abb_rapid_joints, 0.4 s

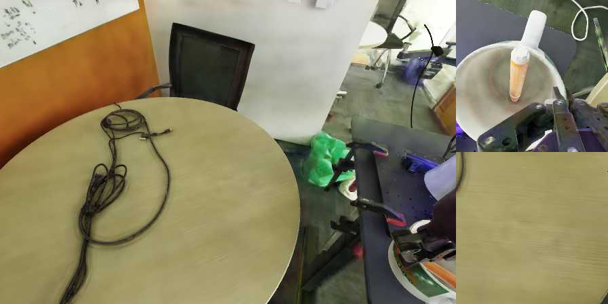R joints 17 -14 43 -173 25 157 104, 178 226 191, -4 -3 -100, 95 32 -5, 5. Camera 428 436 547, 19 -67 -71, -95 -31 4
MoveAbsJ [16.7,-13.7,42.6,-172.5,25.4,157.1,104.3], vmax, fine, tool0;
g_MoveTo 5.3;

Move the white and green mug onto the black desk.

MoveAbsJ [17.4,-13.6,42.6,-171.0,26.3,156.0,103.9], vmax, fine, tool0;
g_MoveTo 0.0;
